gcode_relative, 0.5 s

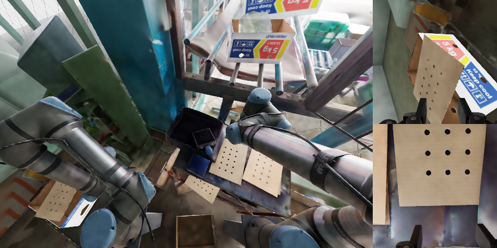R 474 -251 97, 0 -1 -100, 33 94 -1, 66. L 208 692 -45, -28 76 -59, 22 -55 -81, 40. Camera 69 3 778, 56 7 -83, 8 -100 -4

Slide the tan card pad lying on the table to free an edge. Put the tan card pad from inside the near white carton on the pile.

T1 G91 G1 X11.6 Y-7.6 Z-28.4
T2 G91 G1 X-3.1 Y11.4 Z-22.6 A2.1 B0.1 C-4.5 S40.0
